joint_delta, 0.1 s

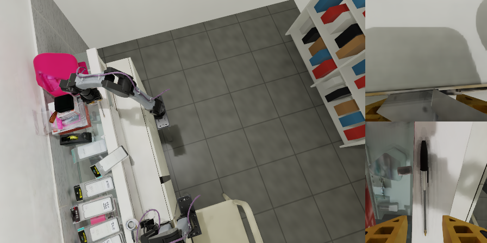R joints -25 113 90 -67 0 60, 336 -464 280, -1 0 -100, -100 -9 0, 29. L joints 4 101 6 49 7 5, 278 311 158, 70 -7 -71, -7 -100 3, 44. Camera -32 80 1418, -7 -23 -97, -96 29 0

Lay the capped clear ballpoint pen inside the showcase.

R515503445562498515499 L498475503473475495496
